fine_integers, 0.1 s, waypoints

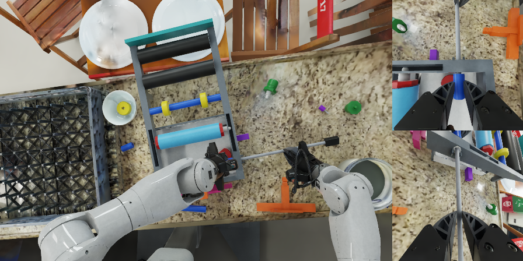R 409 -390 96, 35 46 -82, 87 17 47, 10. L 369 -190 96, 7 -34 -94, -98 -20 0, 22. Camera 476 -204 1101, 0 12 -99, 1 -99 -12
40858,-39022,9556,17816,23967,9506,979,36853,-18963,9580,22437,-18251,3948,2169

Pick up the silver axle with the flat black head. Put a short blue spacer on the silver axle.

40239,-36026,9556,17768,24005,9526,0,36836,-19152,9586,22416,-18321,3976,0
